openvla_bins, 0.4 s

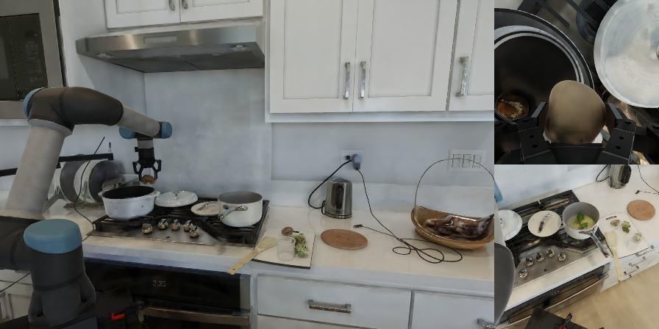R -500 69 1389, 2 98 17, 88 -9 46, 59. Camera 512, -1 -99 -17

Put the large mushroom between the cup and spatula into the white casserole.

88 130 122 128 126 128 176
